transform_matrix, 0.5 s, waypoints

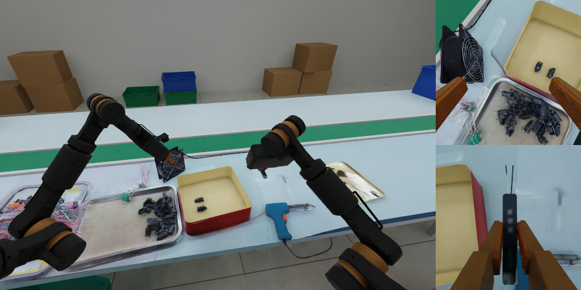R 623 -146 157, 50 9 -86, 17 -99 0, 11. L 636 193 199, 38 -38 -84, -73 -69 -2, 72. Base. Camera 55 0 628, 83 2 -55, 2 -100 0
right matrix: 0.852 0.168 0.497 0.623 0.145 -0.986 0.086 -0.146 0.504 -0.001 -0.864 0.157; gripper: 0.011
left matrix: 0.573 -0.727 0.380 0.636 -0.618 -0.687 -0.383 0.193 0.539 -0.015 -0.842 0.199; gripper: 0.072
base: 0.000 0.000 0.000

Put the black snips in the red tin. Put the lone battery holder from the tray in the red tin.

right matrix: 0.857 0.145 0.494 0.625 0.126 -0.989 0.072 -0.122 0.499 0.001 -0.866 0.135; gripper: 0.000
left matrix: 0.580 -0.709 0.401 0.641 -0.597 -0.705 -0.383 0.202 0.554 -0.017 -0.832 0.206
